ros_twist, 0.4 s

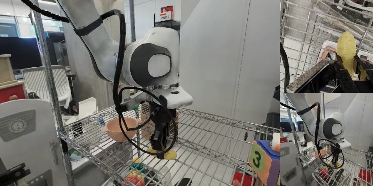R 655 -39 21, -2 0 -100, 95 32 -2, 23. Camera 324 -258 326, 71 64 -28, 66 -75 -4

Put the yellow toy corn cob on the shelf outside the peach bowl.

twist: {linear: {x: 0.001, y: 0.001, z: 0.001}, angular: {x: 0.00, y: 0.00, z: 0.00}}
gripper: {position: 0.000}
